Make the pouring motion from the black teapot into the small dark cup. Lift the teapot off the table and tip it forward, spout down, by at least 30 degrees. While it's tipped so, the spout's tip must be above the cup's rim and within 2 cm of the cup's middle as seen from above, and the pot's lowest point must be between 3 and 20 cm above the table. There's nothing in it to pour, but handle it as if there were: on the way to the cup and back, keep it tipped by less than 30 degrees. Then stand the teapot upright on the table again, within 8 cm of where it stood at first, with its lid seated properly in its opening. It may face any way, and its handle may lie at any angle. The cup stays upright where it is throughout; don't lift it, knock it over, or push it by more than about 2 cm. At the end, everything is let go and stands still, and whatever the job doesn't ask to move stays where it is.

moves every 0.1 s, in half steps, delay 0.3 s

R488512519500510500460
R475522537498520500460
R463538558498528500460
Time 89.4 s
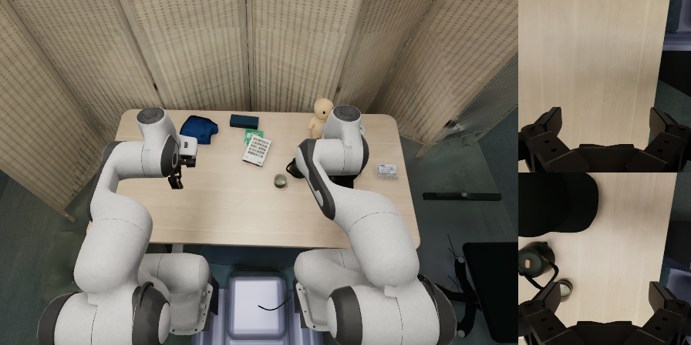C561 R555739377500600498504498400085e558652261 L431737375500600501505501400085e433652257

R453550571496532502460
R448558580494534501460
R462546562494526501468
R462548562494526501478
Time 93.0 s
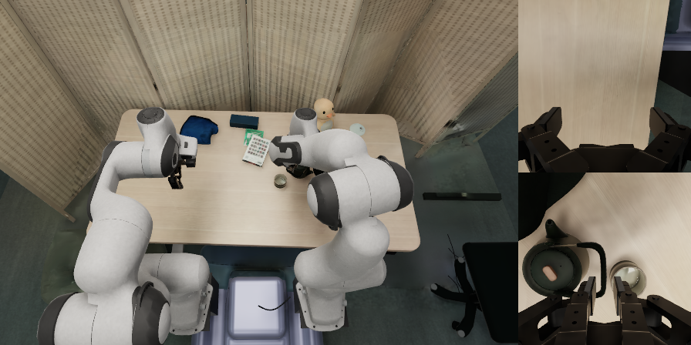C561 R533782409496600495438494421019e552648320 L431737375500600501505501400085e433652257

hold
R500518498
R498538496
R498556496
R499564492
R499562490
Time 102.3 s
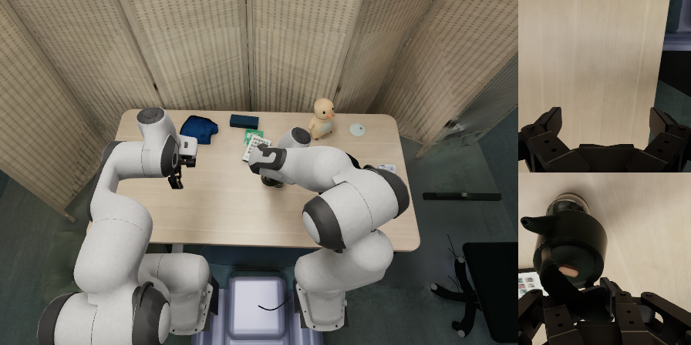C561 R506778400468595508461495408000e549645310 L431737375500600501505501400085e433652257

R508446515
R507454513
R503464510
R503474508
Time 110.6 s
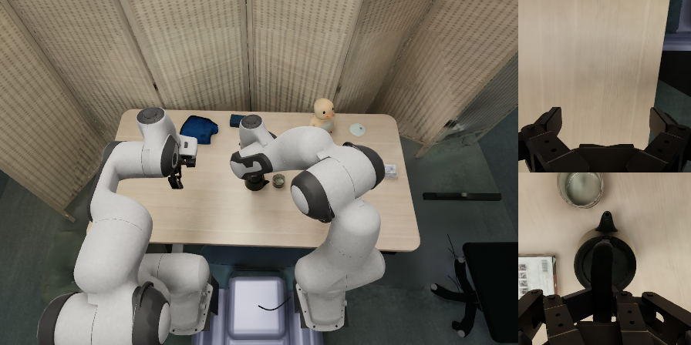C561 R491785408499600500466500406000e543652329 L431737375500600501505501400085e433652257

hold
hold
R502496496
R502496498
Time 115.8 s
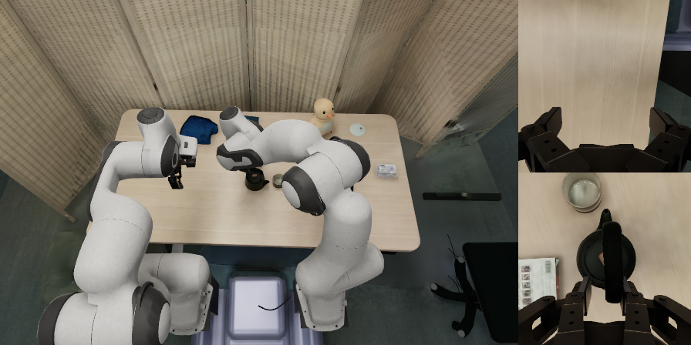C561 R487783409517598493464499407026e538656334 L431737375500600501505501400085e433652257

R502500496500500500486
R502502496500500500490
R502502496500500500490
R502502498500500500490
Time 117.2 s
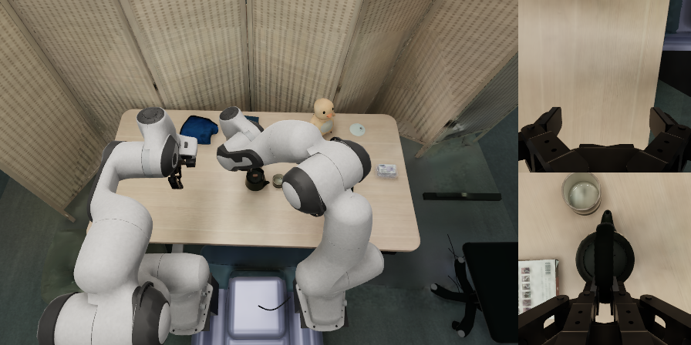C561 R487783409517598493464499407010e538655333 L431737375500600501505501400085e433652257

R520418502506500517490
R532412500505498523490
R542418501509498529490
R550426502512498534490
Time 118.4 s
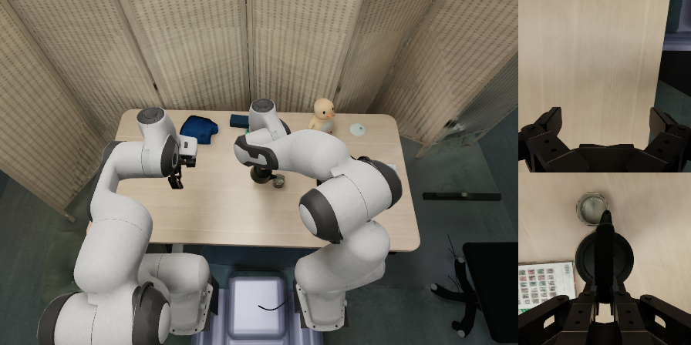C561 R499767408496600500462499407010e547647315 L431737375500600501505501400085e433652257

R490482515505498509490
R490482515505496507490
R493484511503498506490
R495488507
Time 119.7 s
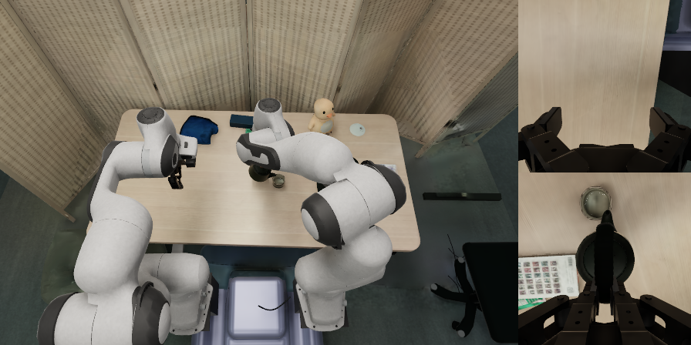C561 R499764409492600503463499407010e548646312 L431737375500600501505501400085e433652257

R498502502
R498502502
R498502502
R498502502
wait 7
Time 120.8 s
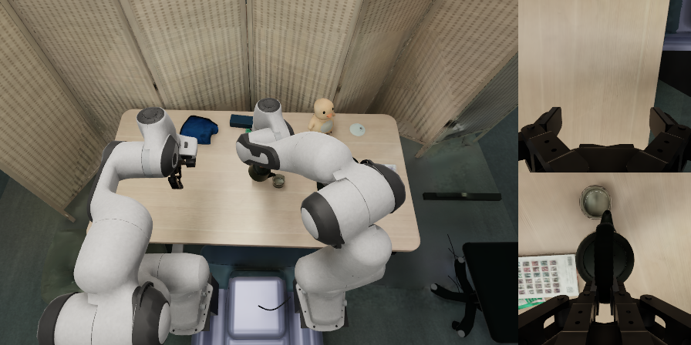C561 R498764410491600502463499407010e548646313 L431737375500600501505501400085e433652257

hold
R510498501502500504490
R520498504505500509490
R533496508508500515490
R545496509512498520490
R554496502515498524490
R557494493517500524490
R552494482517500524490
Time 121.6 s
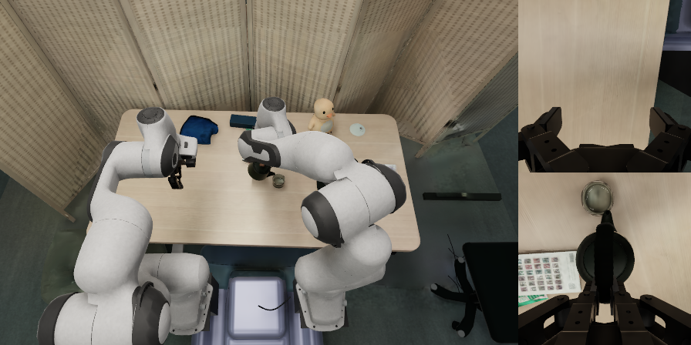C561 R500764412485599504463498407010e548646312 L431737375500600501505501400085e433652257

R545494475518500522490
R533492474514498516490
R529494473514498514490
R525494475513498514490
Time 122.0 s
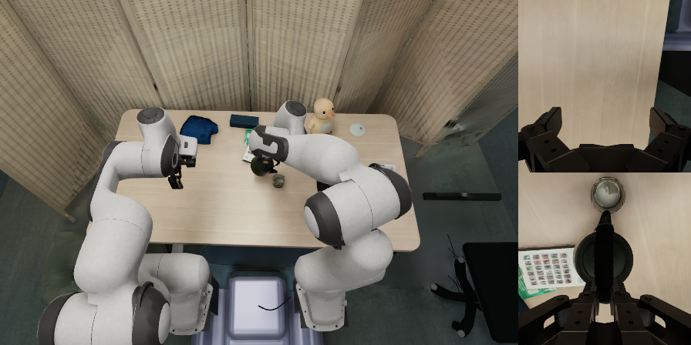C561 R506765413471595509463498407010e550645310 L431737375500600501505501400085e433652257

R523496477514500514490
R525496477512500516490
R525498475512500516490
R521496476511500509490
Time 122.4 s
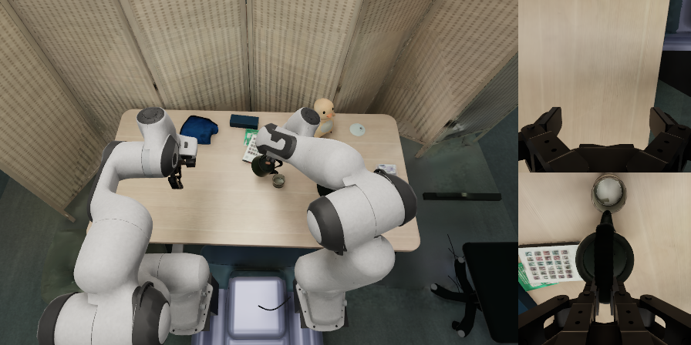C561 R508765412463592513463499407010e551645307 L431737375500600501505501400085e433652257

R516496480509500505490
R510494481506500501490
R508492483
R508492485
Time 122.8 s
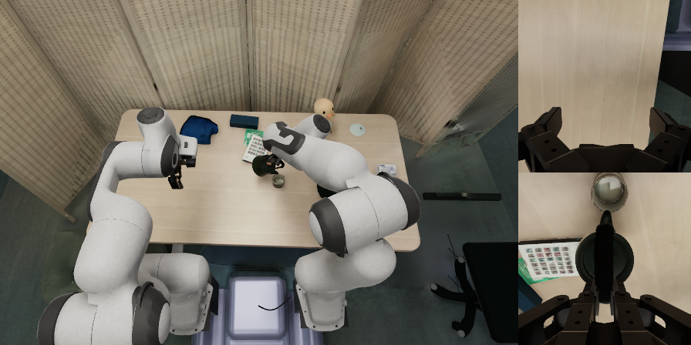C561 R511765411456588517463499407010e552645306 L431737375500600501505501400085e433652257

R508492485
R508494485
R505496489
R503498492
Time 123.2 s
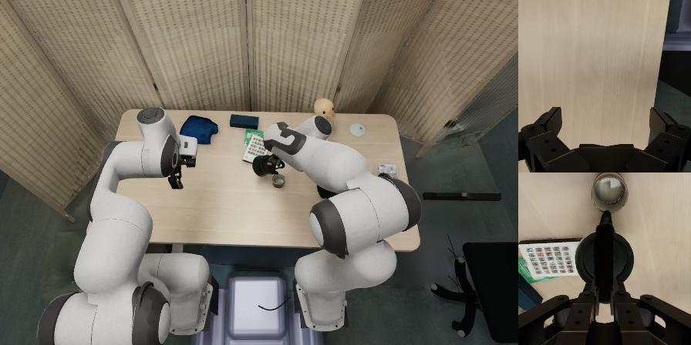C561 R511765410456588517463500407010e552644305 L431737375500600501505501400085e433652257

hold
hold
R500502504
R499502506
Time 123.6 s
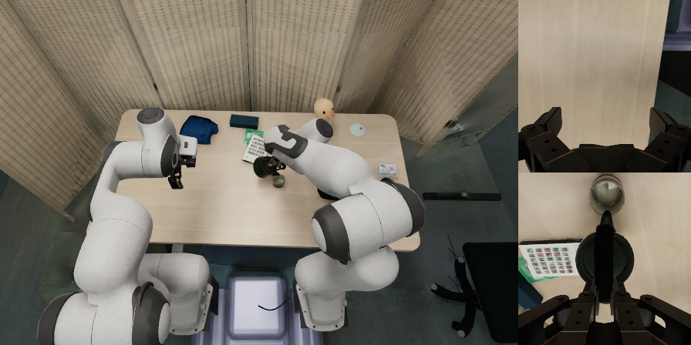C561 R511764408457588519463501407010e553644302 L431737375500600501505501400085e433652257

R499502506
R500502504
R500502504
R500502504
R500502504
R500502504
R500502504
R495500507498500496490
R491498509495500491490
R484496512492500483490
R476496513489502477490
R468496514485502470490
R466498514482502466490
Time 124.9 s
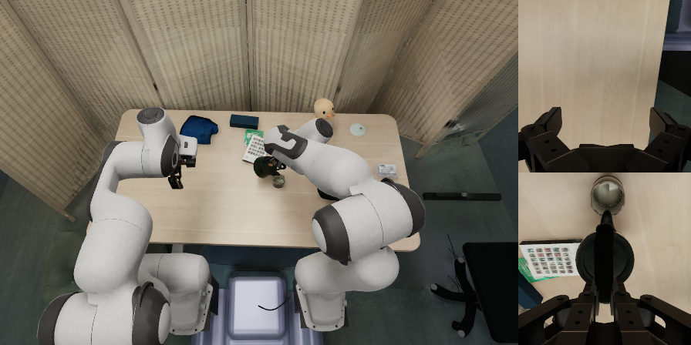C561 R511764409460590518464502407010e552644303 L431737375500600501505501400085e433652257

R476498517478504461490
R487498523477506459490
R514494534475508455490
R535492542475510453490
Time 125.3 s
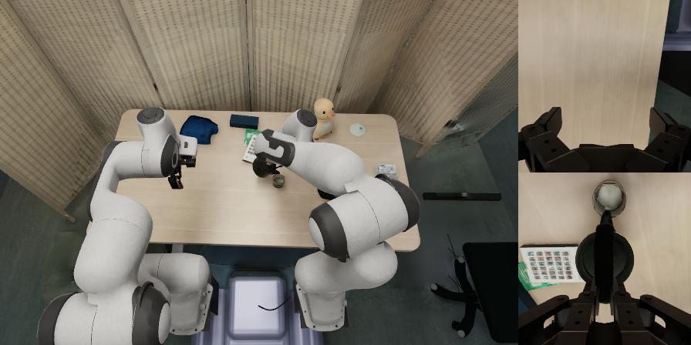C561 R507763410473596512466502406010e551645306 L431737375500600501505501400085e433652257

R560498551477514453490
R578506557477514455490
R569512550482514464490
R575516549483516470490
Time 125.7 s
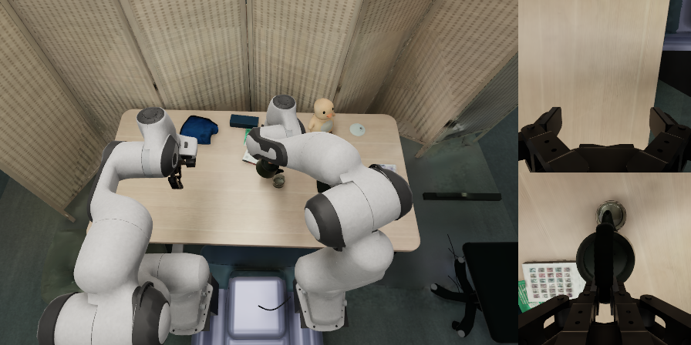C561 R509762414494600502465500406010e549646313 L431737375500600501505501400085e433652257

R581516548487518474490
R580512542489516477490
R584522538492516481490
R585534534494518485490
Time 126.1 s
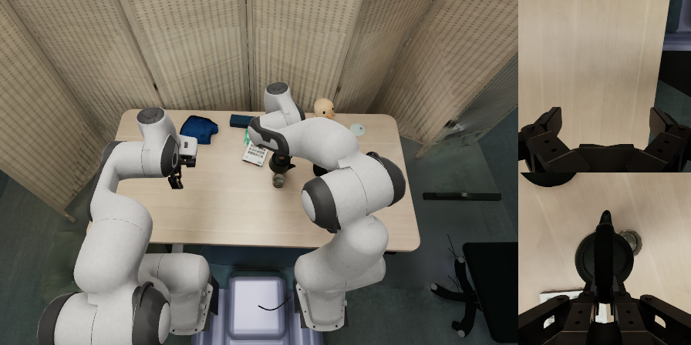C561 R519763421507600494460498408010e549648321 L431737375500600501505501400085e433652257

R566530524495516487490
R554544516497514490490
R543548515499512490490
R531544512501508492490
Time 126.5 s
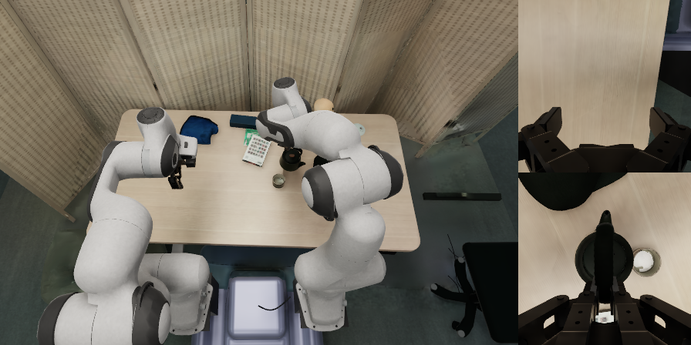C561 R530767426511599491454497411010e550651328 L431737375500600501505501400085e433652257

R523546511501506492490
R517542506501506492490
R514538504501504492490
R514532504501504492490
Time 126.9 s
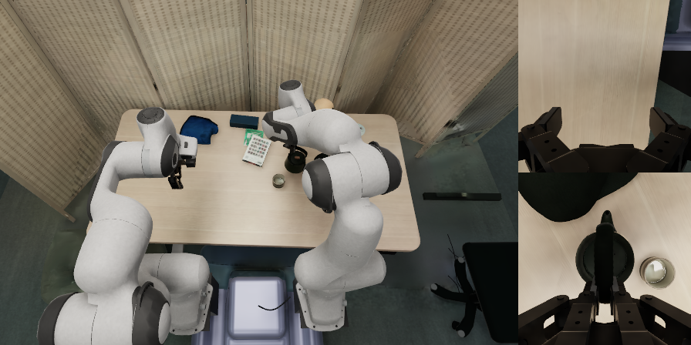C561 R534774427511599489451496413010e551653332 L431737375500600501505501400085e433652257

R514524502501504492490
R514520502503504492490
R514518502503504492490
R514520502503504492490
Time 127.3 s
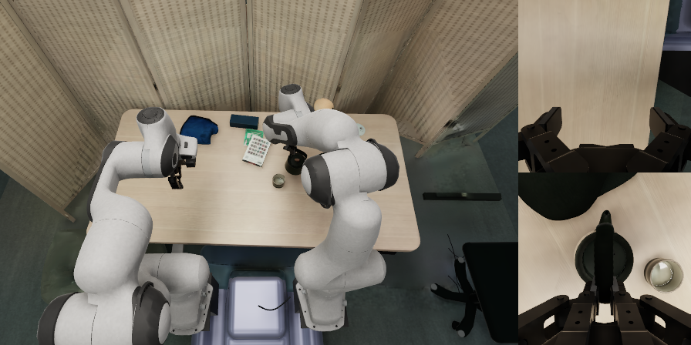C561 R534779427511599488451495413010e551654335 L431737375500600501505501400085e433652257

R514522500501504492490
R514520498501504492490
R514514498501504492490
R514508498503504492490
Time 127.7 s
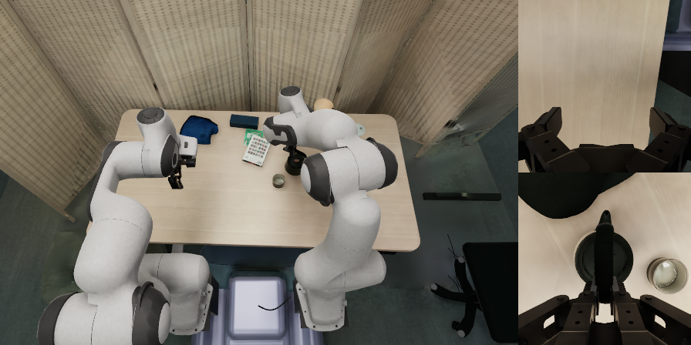C561 R534781428511599489451495413010e551655337 L431737375500600501505501400085e433652257

R514506498503504492490
R514506498503504492490
R514506498503504492490
R511506495501502492490
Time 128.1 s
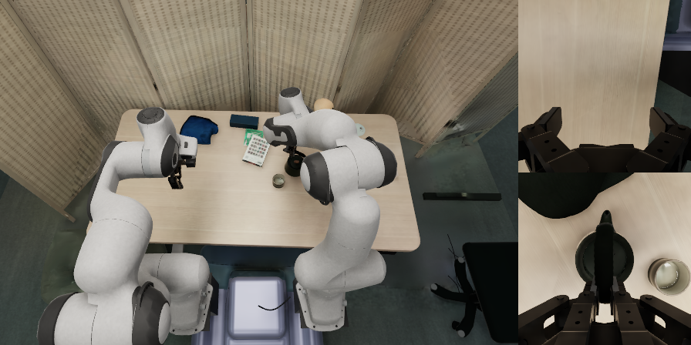C561 R534782428511599489451495413010e551656337 L431737375500600501505501400085e433652257

R509504495
R505504495
R501502494
R498502496
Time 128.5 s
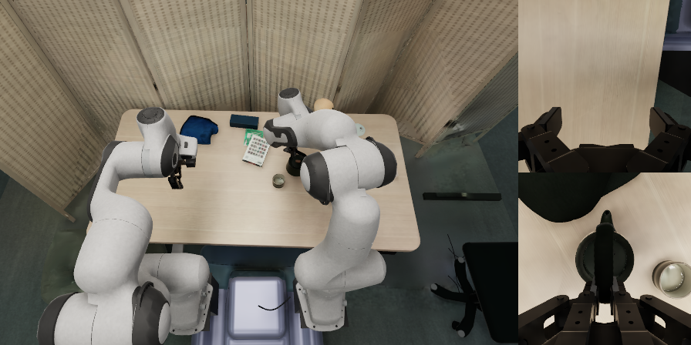C561 R535783428514598490450498414010e551656337 L431737375500600501505501400085e433652257

R498502496
R498502496
R498502496
R498502496
R498502496
R498502496
R500502496
R500502496
R500502496500500502514
R500502496500500502514
R500502496500500502514
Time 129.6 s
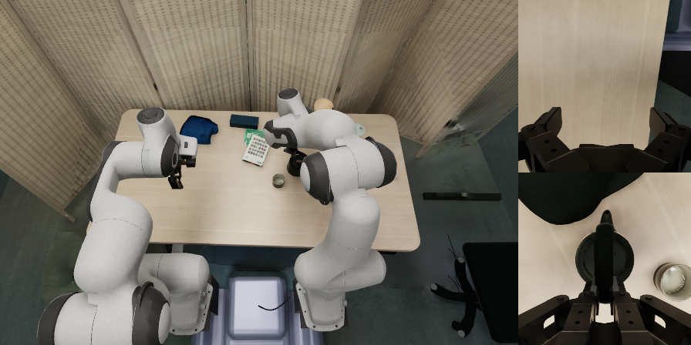C561 R535783428515598490450499414010e550656337 L431737375500600501505501400085e433652257

R500498500500500502505
R497494506
R497492508
R497492508
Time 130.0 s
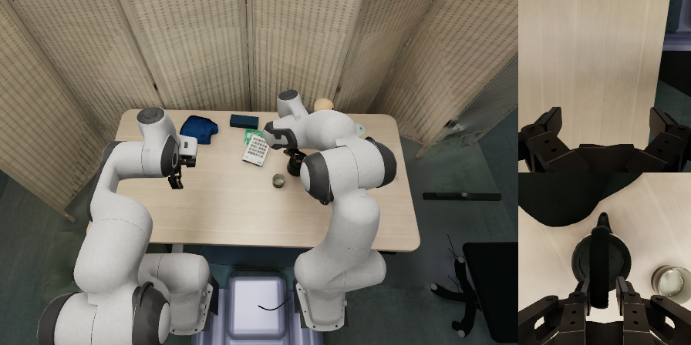C561 R536784427515598489450498414024e551656337 L431737375500600501505501400085e433652257

R497492508
R495494507
R495496505
R496500504
R493502495
R489502487
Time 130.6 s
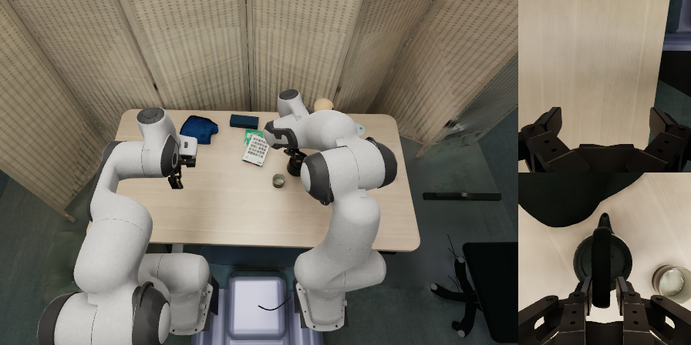C561 R536783427515598489449498414024e551655337 L431737375500600501505501400085e433652257

R486508480500500500521
R487512474500500500521
R489520473500500500540
R491524473500502498531
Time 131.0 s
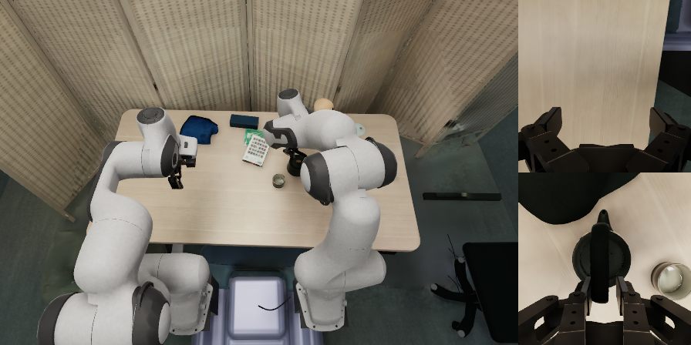C561 R534783427514598489450498414032e550655337 L431737375500600501505501400085e433652257

R493520477500502498539
R494518479500502498529
R496496483502502498520
R496478485502504498510
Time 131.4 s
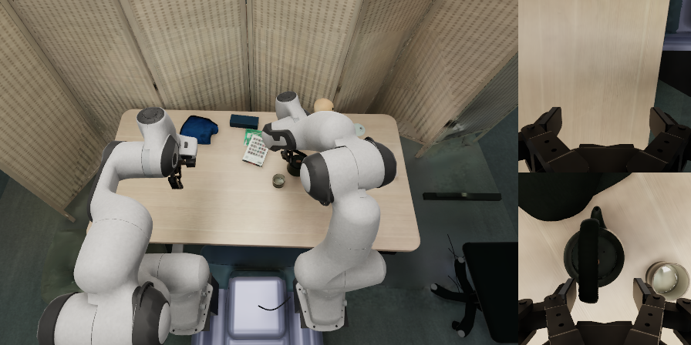C561 R533785425514598489450497413065e550655337 L431737375500600501505501400085e433652257

R495444487
R498414484
R500392482
R500378482
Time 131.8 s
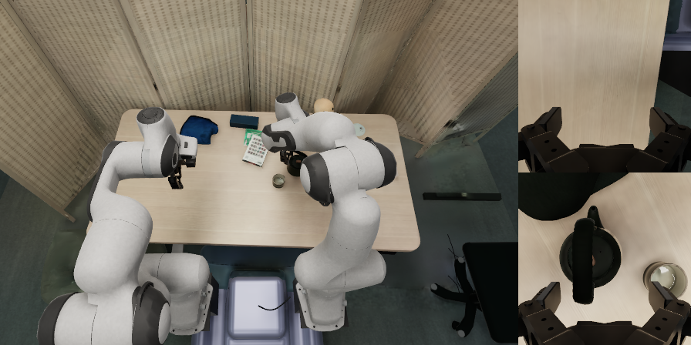C561 R532783425513599490450498413085e550654335 L431737375500600501505501400085e433652257

R500408484
R500446486
R500482486
R501504488494498497500
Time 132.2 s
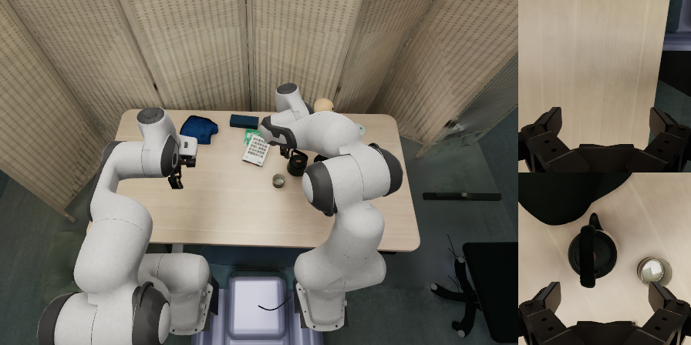C561 R532768424514599491449499414085e551651328 L431737375500600501505501400085e433652257

R501510488494498497500
R501510492
R500506496
R502504498
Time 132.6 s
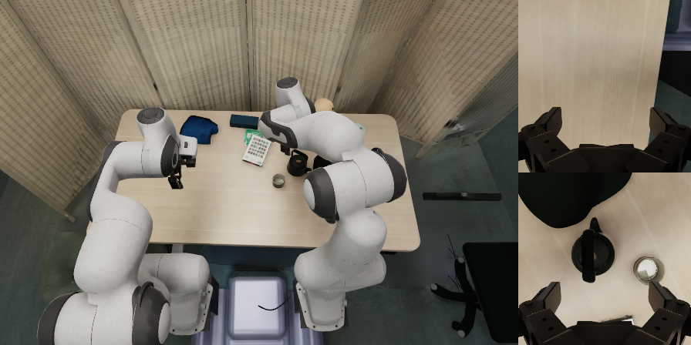C561 R532765423514599491449499414085e551649325 L431737375500600501505501400085e433652257

R504500500
R504498502
R504498502
R502498502
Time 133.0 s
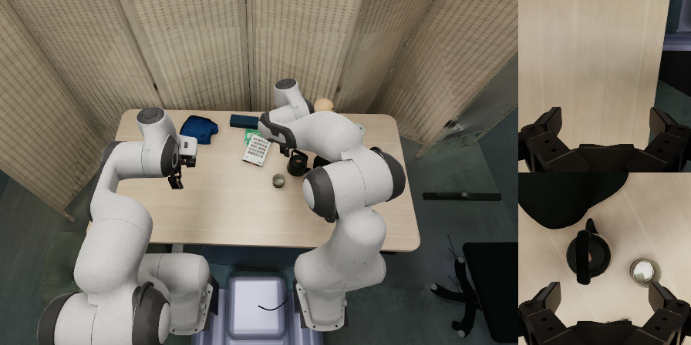C561 R532766422514598489449498414085e550650325 L431737375500600501505501400085e433652257

hold
hold
hold
hold
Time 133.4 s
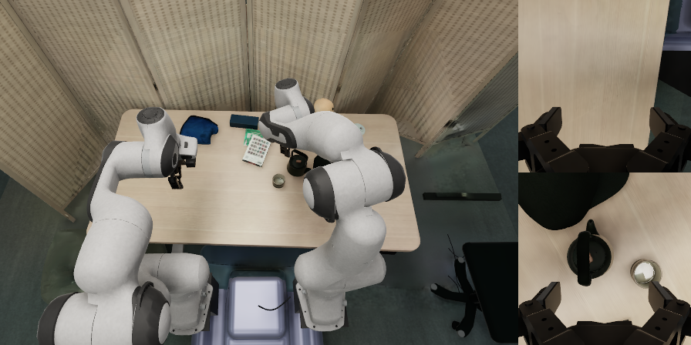C561 R532766422515598489449498414085e550650325 L431737375500600501505501400085e433652257

hold
hold
hold
hold
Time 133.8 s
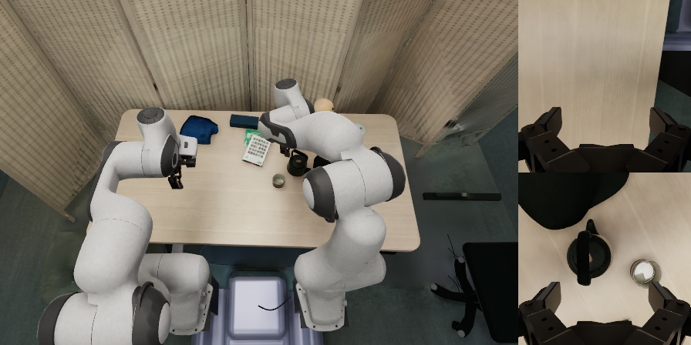C561 R532766422515598489449498414085e550650325 L431737375500600501505501400085e433652257

hold
hold
hold
hold
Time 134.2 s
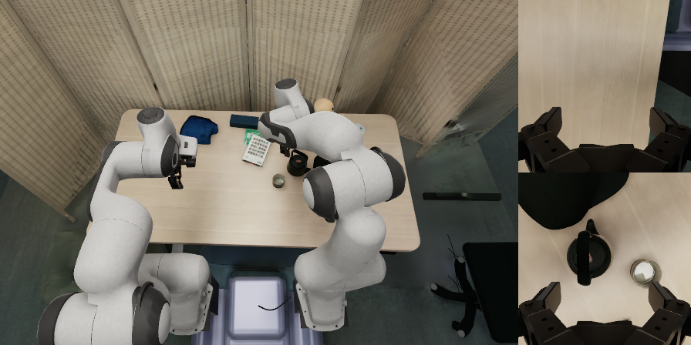C561 R532766422515598489449498414085e550650325 L431737375500600501505501400085e433652257

hold
hold
hold
hold
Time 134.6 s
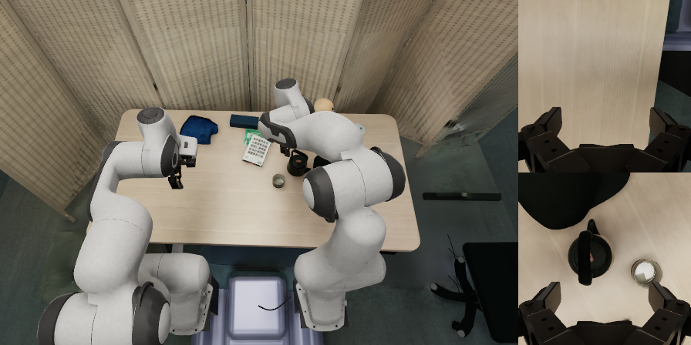C561 R532765423515598490449499414085e550650325 L431737375500600501505501400085e433652257

hold
hold
hold
hold
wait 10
done
